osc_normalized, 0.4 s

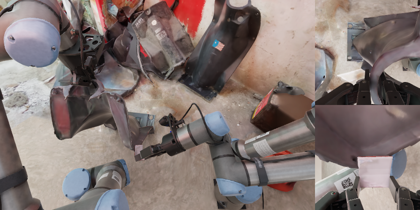R 70 84 341, -17 80 -58, 35 -50 -79, 49. L 261 252 529, 7 -14 -99, -99 9 -8, 16. Camera -134 40 980, 57 -2 -82, 1 -100 3

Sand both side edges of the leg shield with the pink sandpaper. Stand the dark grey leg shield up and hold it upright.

[0.053, -0.020, -0.108, 0.016, -0.207, 0.049, 0.13, 0.000, 0.000, 0.000, 0.000, 0.000, 0.000, 0.99]
